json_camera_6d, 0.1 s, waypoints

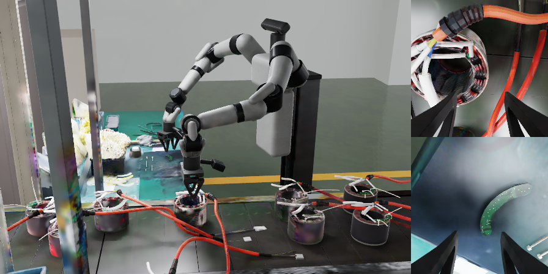R -166 53 2215, 1 94 34, -71 25 -66, 44. L -44 184 1585, 1 94 34, 17 33 -93, 48. Camera 851, 0 -94 -34
{"right": {"position": [-0.166, 0.053, 2.215], "rotation": [0.708, 0.230, -0.668, -0.706, 0.250, -0.662], "gripper": 0.044}, "left": {"position": [-0.044, 0.184, 1.585], "rotation": [0.986, -0.068, 0.155, 0.169, 0.331, -0.929], "gripper": 0.048}}

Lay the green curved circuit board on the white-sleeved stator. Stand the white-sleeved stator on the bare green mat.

{"right": {"position": [-0.172, 0.051, 2.216], "rotation": [0.696, 0.242, -0.676, -0.718, 0.243, -0.652], "gripper": 0.044}, "left": {"position": [-0.046, 0.183, 1.585], "rotation": [0.984, -0.067, 0.162, 0.176, 0.334, -0.926], "gripper": 0.048}}
